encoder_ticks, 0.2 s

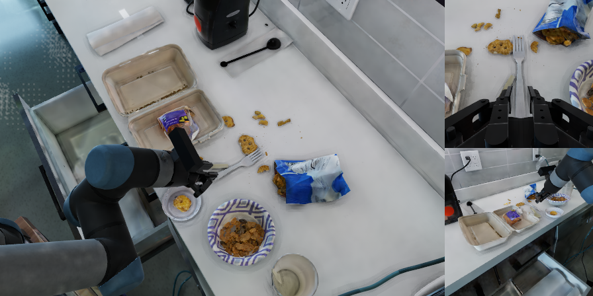R joints -203 -86 143 -187 -89 -1, 491 -61 65, 60 -24 -76, -38 -93 0, 21. Camera 265 -299 815, 35 30 -89, 65 -76 0
-264,1064,3680,-83,1031,2040,21

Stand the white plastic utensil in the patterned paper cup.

-265,1096,3680,-111,1032,2040,21
